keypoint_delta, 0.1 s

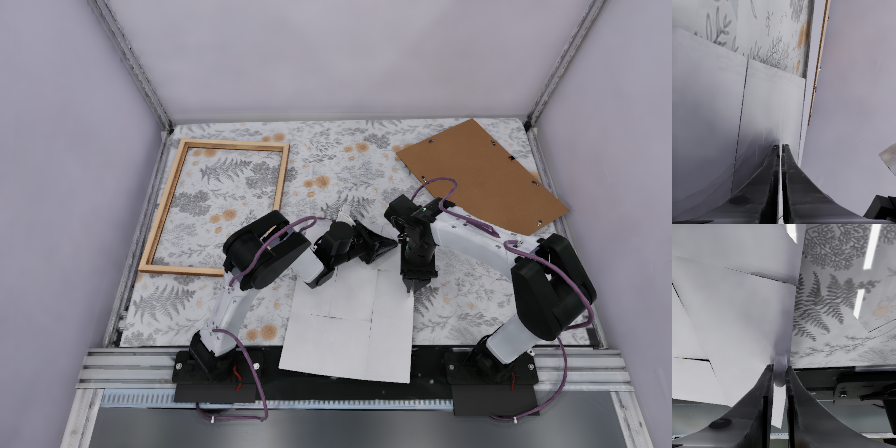R 161 890 330, 0 100 -5, 99 0 -10, 9. L 126 933 467, 78 32 54, 26 -95 18, 0. Camera 959, -2 87 49, 100 2 0

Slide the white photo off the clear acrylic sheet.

R506522503511500507493500509 L504482504504473503507474506
